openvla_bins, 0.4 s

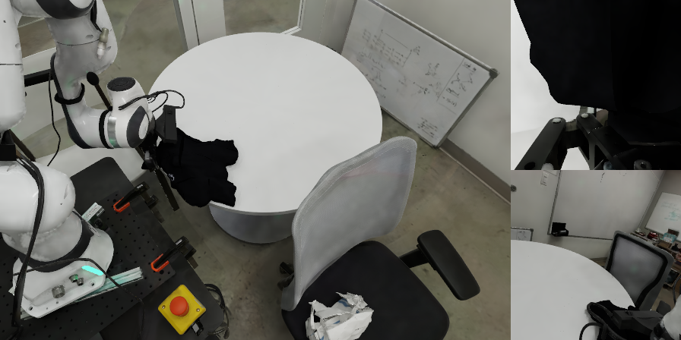R -335 -35 1106, -1 53 85, 16 84 -52, 63. Camera 937, 0 -53 -85

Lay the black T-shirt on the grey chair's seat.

130 117 108 128 128 128 67
